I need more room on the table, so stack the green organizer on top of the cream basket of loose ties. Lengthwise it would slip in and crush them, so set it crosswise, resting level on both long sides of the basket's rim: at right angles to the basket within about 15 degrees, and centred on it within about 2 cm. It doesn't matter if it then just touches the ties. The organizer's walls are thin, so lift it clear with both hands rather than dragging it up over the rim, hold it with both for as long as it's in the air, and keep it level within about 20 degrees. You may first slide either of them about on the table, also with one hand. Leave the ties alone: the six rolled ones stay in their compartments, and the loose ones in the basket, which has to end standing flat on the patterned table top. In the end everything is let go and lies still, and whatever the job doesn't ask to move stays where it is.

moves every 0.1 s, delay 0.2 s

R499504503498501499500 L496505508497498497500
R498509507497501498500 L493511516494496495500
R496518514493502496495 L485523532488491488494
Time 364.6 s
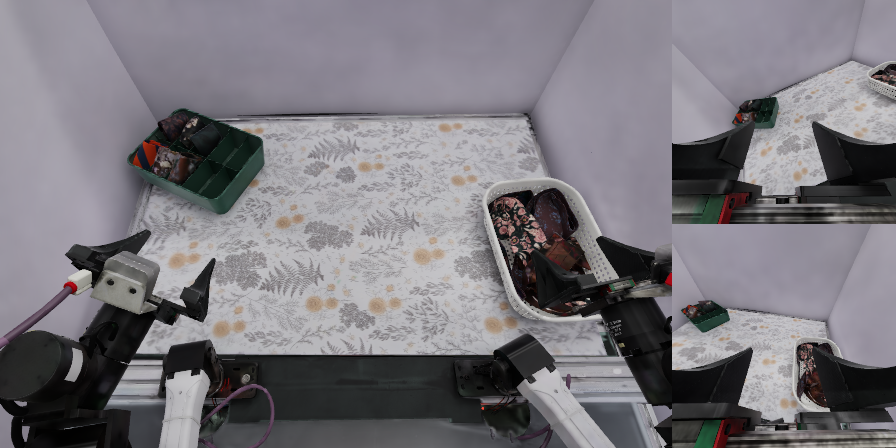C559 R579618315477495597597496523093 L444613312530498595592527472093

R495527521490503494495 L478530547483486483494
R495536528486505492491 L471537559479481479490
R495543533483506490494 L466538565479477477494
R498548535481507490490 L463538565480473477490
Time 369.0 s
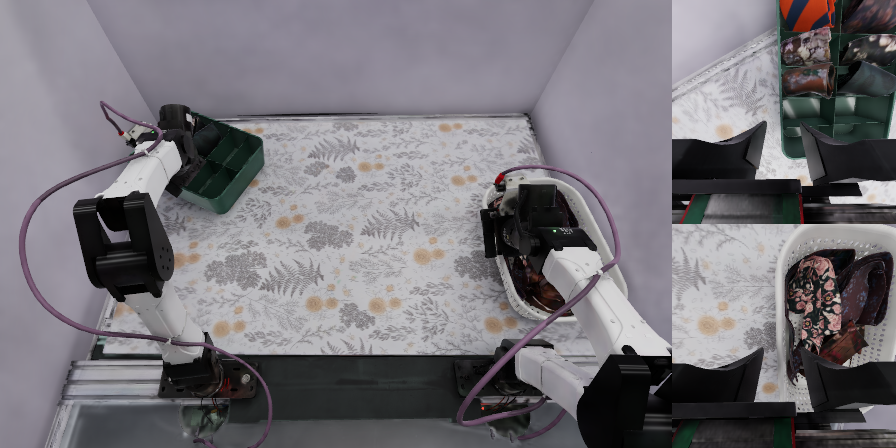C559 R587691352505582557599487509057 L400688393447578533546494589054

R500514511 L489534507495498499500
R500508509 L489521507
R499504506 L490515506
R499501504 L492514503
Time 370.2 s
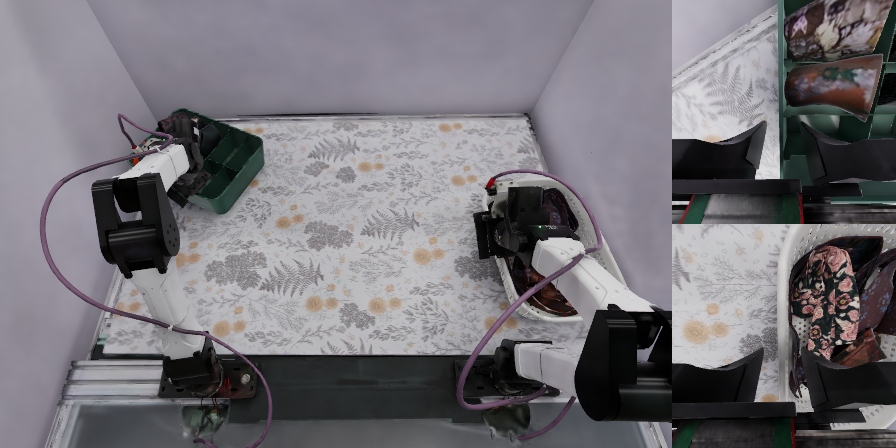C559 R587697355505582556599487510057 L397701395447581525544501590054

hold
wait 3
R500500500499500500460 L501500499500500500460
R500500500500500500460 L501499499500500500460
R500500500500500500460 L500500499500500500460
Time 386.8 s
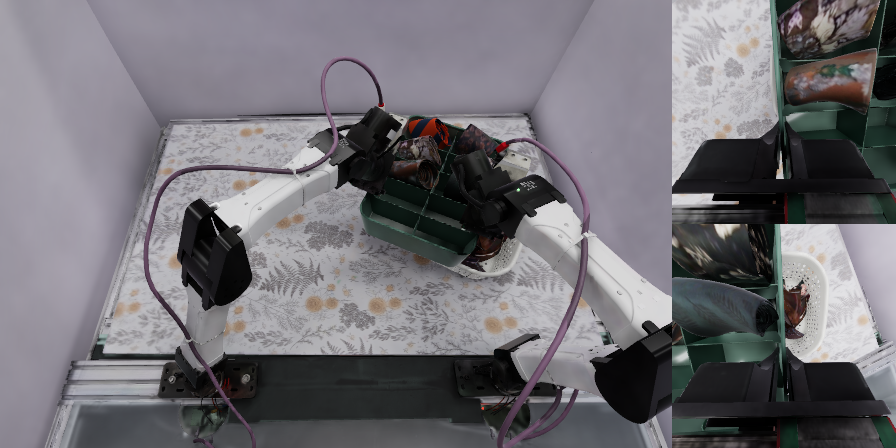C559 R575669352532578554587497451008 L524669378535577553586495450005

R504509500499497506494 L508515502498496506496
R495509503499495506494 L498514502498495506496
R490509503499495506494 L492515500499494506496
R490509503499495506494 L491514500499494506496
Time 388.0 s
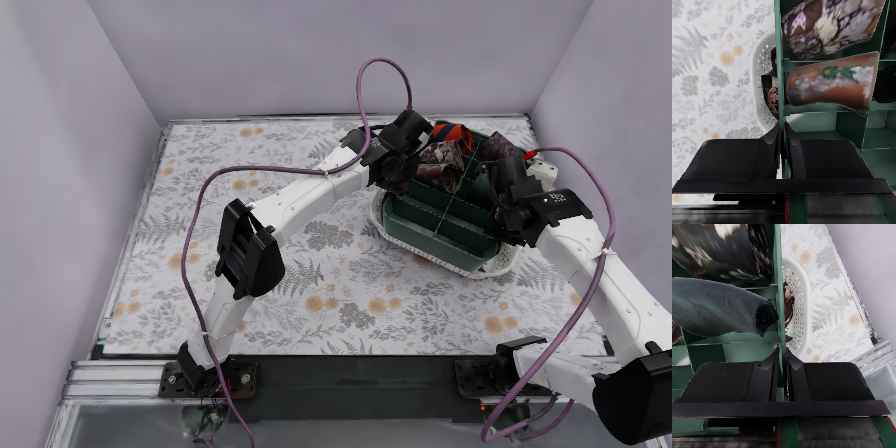C559 R581672351531580552586499450008 L530671378533579552587497450004

R496498502 L498507503
R496498502 L498506503
R496497502 L498505503
R497497502 L499503503
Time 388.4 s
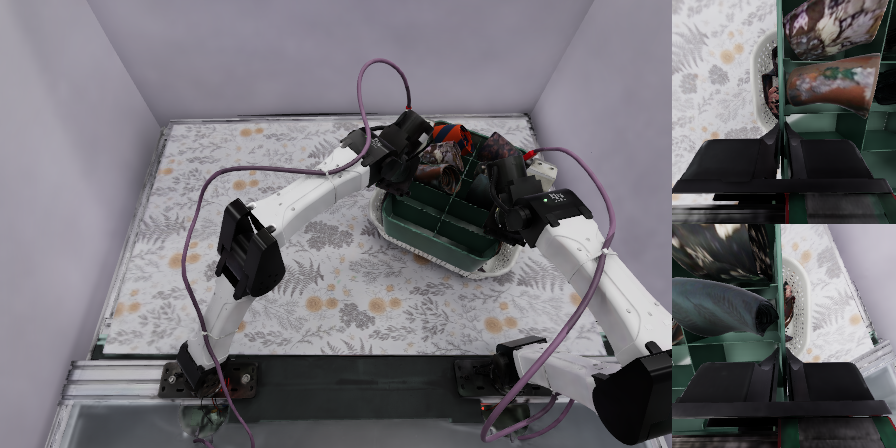C559 R581672350530580552587500450007 L530671378532579552588497452005

R497497502 L499502503
R498497502 L499501502
R498497502 L500501502
R498497502
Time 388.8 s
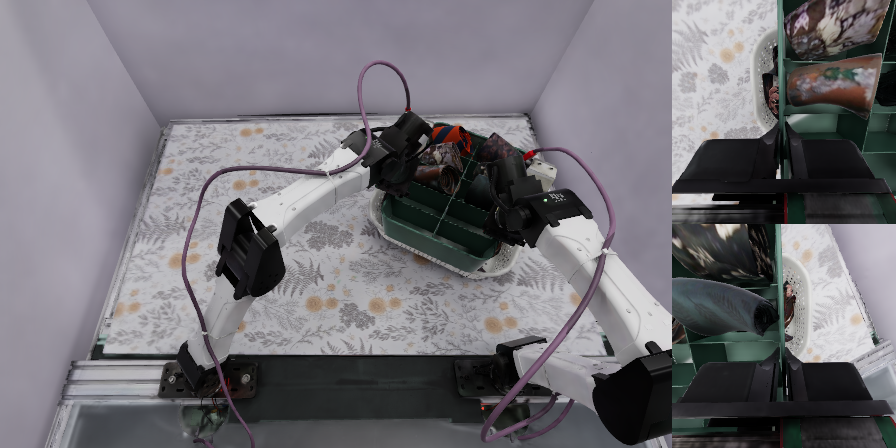C559 R580673350530580552587500450006 L530672378531580552588497452005

R498497502
R499497502
R499497501 L500499501
R499497501
R499498501
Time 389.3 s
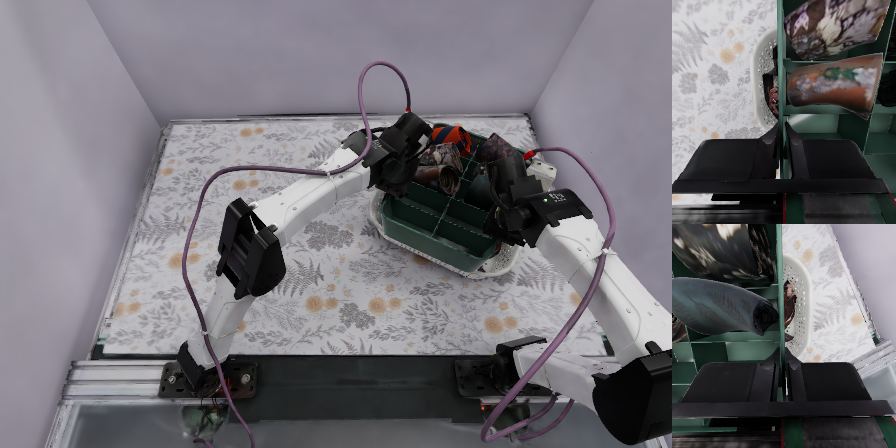C559 R580672351529580552587501450005 L530673379531580552587497451006

hold
hold
hold
hold
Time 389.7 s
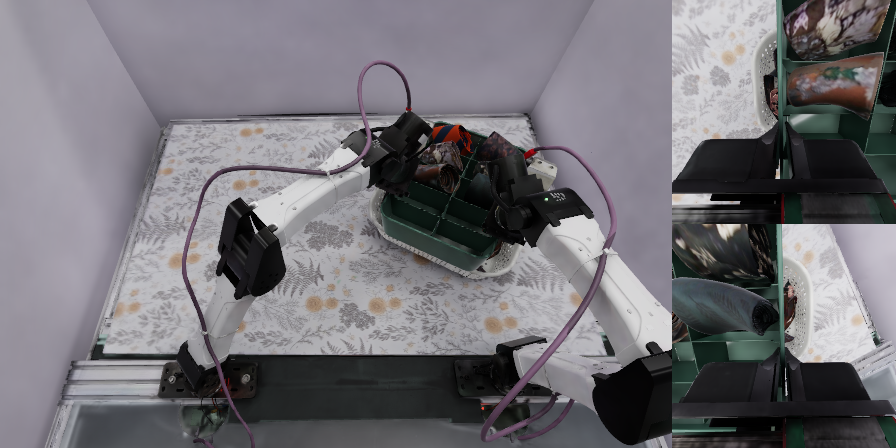C559 R580672351529580553587501450005 L530673379531579552587498451007

R500507499 L499506498
R500514499 L499513498
R500520499 L499518498
R500526499 L498516497500500500492
R500525501 L498510497500499500491
R500525501 L498512497499498499491
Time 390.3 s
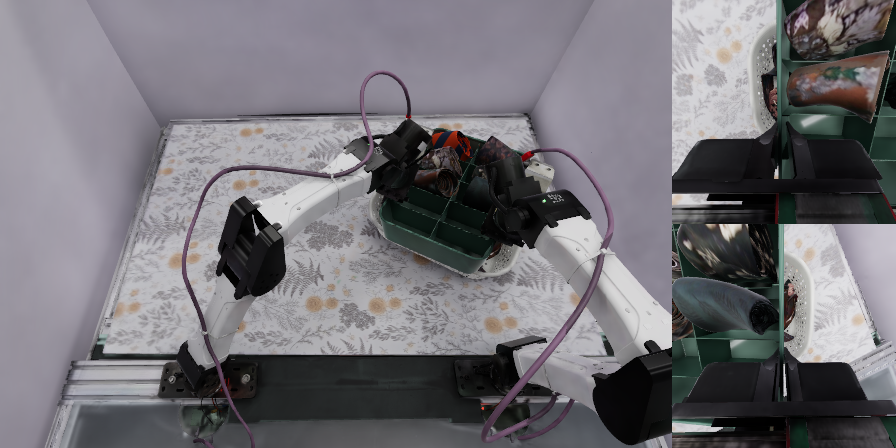C559 R580675350529580552587500451003 L530678379531579552587499450010

R501523499 L499512496
R502520497 L500512495497499499491
R503518497499500499540 L501513494496499499540
R503517496498500499540 L501513493495499499540
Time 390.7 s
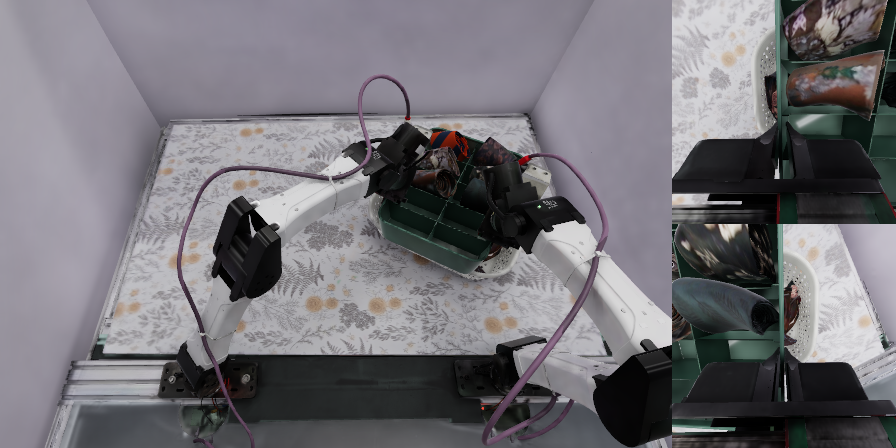C559 R579677352528579554587503451004 L529678380531577555587501450009

R503517496499501500538 L500513492493498499534
R506519490496504500508 L497512491490495497500
R507520486494505500505 L495513491489494497500
R506514487495505501500 L495512492490494497500
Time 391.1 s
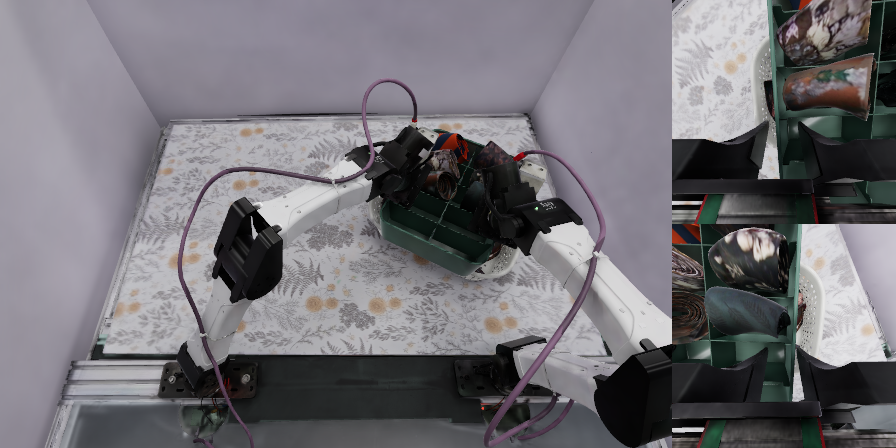C559 R578677354526577558590503456048 L531678381531575558584506447047

R505508491497505501500 L495512492490494498500
R504506492497503500500 L496511492492495498500
R503496491499502500500 L495500491494496498500
R502487490500500500500 L494490491498498498500
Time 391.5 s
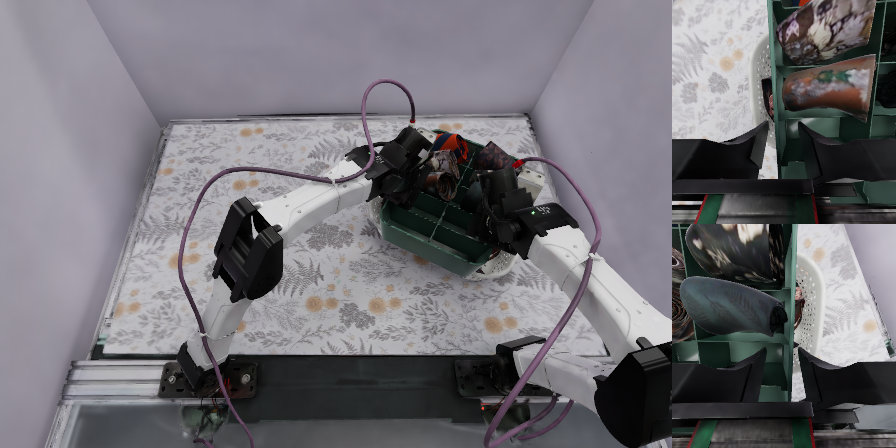C559 R579680353527578556588503453048 L531679380532577556586501449047

R500471489504499501500 L492473490502500496500
R497458489507498501500 L491457489505500494500
R492445488511495502500 L488439485508501492500
R489437487513493503500 L488424484512501488500
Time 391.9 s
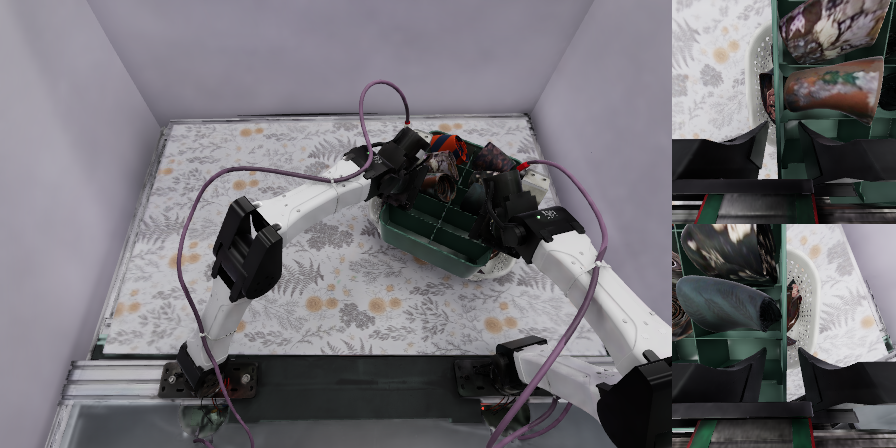C559 R579676349527578557588504453048 L530680377532579553587497451047

R483445477512489503500 L486420476514502486500
R479456468511485503500 L484422470516503484500
R480471469508485502500 L490432473516503484500
R484479474506487502500 L495443479515503485500
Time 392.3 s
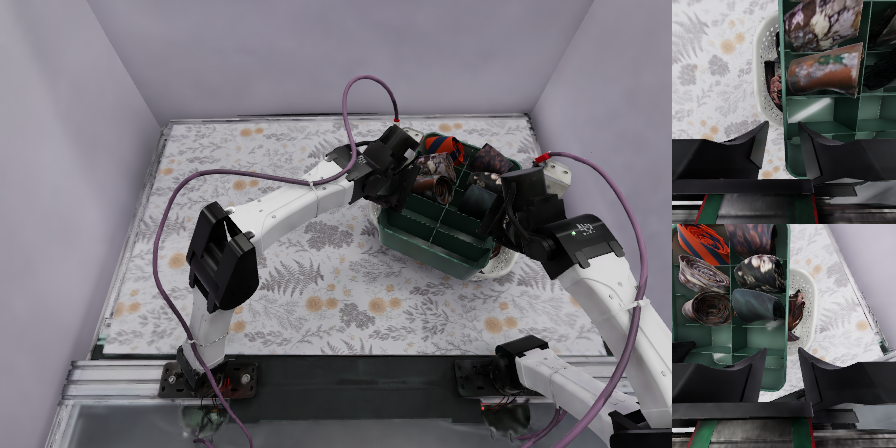C559 R576661345519570568591514460048 L524671371534577554587496451047

R492487486503493501500 L505453495514502486500
R496492495501496500500 L510459506513501487500
R497493500 L512461510513500488500
R497492501 L512461510513500488500
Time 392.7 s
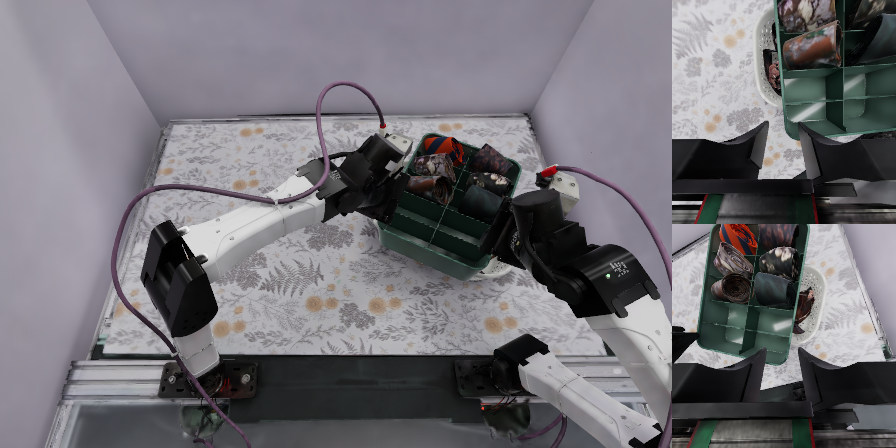C559 R572656337509566575595518473048 L519665362539574555585494448047

R497492502 L511462510512500488500
R497491502 L510461510512500489500
R497491502 L509462509511500489500
R497492502 L508467508510500491500
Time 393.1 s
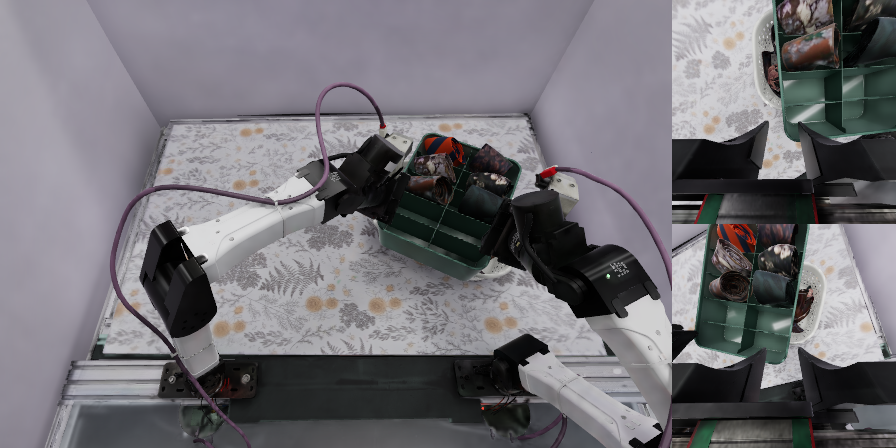C559 R572656337509566575595518473048 L520663362541571557585493447047

R497496501 L507477507507500493500
L506490506504500497500
L503500505
L501503503
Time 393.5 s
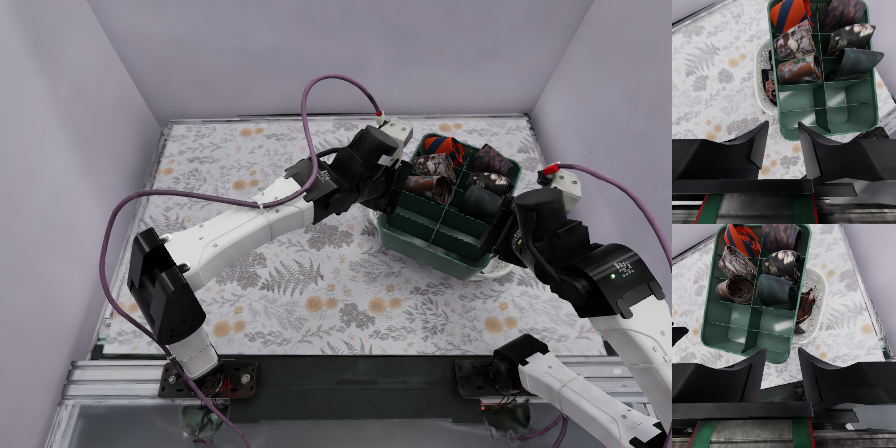C559 R571654337507565576595519474048 L522654363548563562583489446047

L501504503
L501504502
L501504502
L501504502
